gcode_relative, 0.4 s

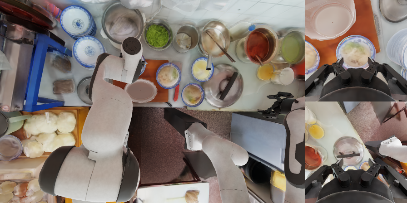R 255 -508 350, -1 0 -100, -82 57 1, 85. L 479 193 123, 0 0 -100, 29 96 0, 83. Camera 318 185 969, -9 -14 -99, 2 -99 14

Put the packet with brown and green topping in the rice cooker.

T2 G91 G1 X0.5 Y-0.1 Z-27.4 A0.0 B0.0 C0.0 S83.5
